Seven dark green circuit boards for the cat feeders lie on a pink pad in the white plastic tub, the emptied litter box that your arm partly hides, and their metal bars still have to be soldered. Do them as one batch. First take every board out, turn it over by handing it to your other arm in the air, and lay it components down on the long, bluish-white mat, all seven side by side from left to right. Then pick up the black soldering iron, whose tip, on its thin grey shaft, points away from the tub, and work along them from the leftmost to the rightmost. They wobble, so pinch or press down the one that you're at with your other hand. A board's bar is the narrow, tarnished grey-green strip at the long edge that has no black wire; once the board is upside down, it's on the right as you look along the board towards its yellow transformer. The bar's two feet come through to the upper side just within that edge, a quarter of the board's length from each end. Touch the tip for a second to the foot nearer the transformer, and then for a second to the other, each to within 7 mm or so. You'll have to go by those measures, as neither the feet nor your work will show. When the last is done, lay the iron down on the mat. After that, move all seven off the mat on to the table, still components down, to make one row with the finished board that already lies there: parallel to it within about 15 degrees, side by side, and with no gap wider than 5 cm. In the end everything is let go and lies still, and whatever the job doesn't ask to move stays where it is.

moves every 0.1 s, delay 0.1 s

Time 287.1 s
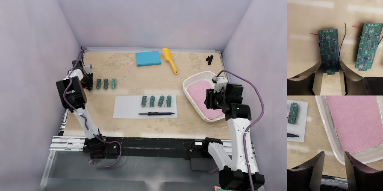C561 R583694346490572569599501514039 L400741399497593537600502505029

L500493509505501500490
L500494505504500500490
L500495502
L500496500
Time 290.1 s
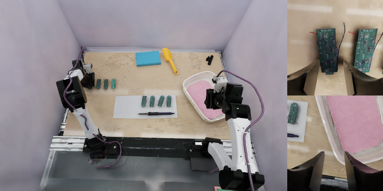C561 R583694346490572569599501514039 L400742401499592540600500501046

L498481505505500502500
L496472506507500503500
L499461503506499503500
L502450500505498502500
L520445496506497502500
L536446493507496502500
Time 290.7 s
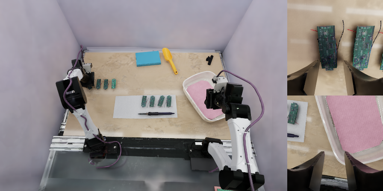C561 R583694346490572569599501514039 L400738400499592540600500501046

L561458484507497502500
L578474473504498500500
L583488465501497499500
L579491467502496499500
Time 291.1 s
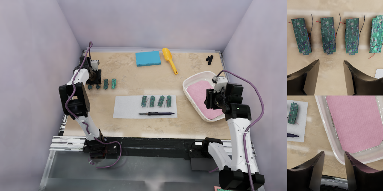C561 R583694346490572569599501514039 L423728394502590543600500495046

L576491469503495500500
L575489470504494500500
L575489472505494499500
L574490472505493499500
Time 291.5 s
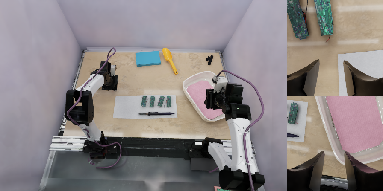C561 R583694346490572569599501514039 L450727384505591541599499490046

L573491470505493499500
L573492469504494499500
L571492470504495499500
L568492473504495499500
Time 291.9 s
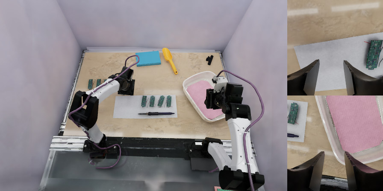C561 R583694346490572569599501514039 L476727373509590542599498484046

L562495482505495498500
L558499489506496497500
L537509496506496498500
L522516502506496498500
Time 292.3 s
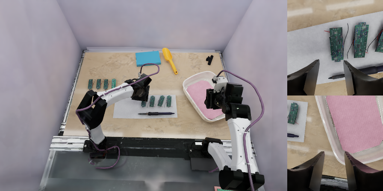C561 R583694346490572569599501514039 L496729365512591540598497479046

L508514507506495498500
L499513505505495500500
L496509502504495501500
L496504503504496501500
